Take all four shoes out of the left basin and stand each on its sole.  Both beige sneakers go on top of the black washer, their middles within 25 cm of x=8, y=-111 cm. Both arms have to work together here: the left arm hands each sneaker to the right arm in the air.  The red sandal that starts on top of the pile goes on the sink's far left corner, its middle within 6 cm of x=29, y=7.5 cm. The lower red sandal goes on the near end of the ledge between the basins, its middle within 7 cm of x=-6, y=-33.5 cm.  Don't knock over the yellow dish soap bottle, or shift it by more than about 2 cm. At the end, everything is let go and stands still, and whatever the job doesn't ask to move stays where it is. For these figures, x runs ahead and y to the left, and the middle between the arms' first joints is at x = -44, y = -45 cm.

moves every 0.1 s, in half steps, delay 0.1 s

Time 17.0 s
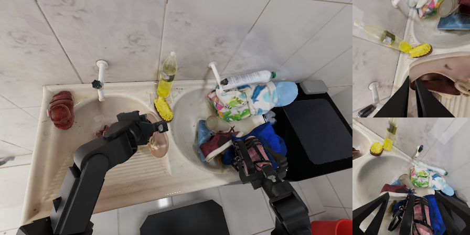C563 R583621282480533592576446536099e640662208 L496621310532560573535564432012e450607210

R417488476524476480500e476502510 L582472485493480464490
R419498488519478483500 L626488502492484456490
R423508499518480481500 L651496509491486451490
R436508506516484483500 L639498510491486453490
R446506506513486484500 L621494507492486458490
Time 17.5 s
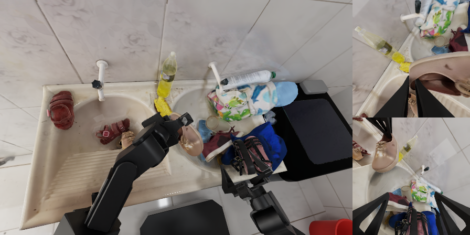C563 R568619279469520593561429535099e637662211 L519619311537556574565541436012e458617215

R462504505509492487500 L580494505494488470490
R471504505506494491500 L558492503498494479490
R483500505505496497500 L520492502500496490490
R491502504 L502494500
R495502503 L494494501
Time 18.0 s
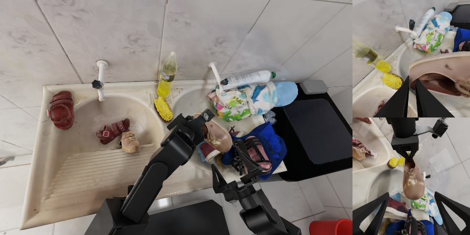C563 R561620279465516592554423534099e636661215 L536619312543552574576524439012e470627221

R495500503 L494492501
R495500503 L494492501
R495500503 L496494499
R496500501
hold
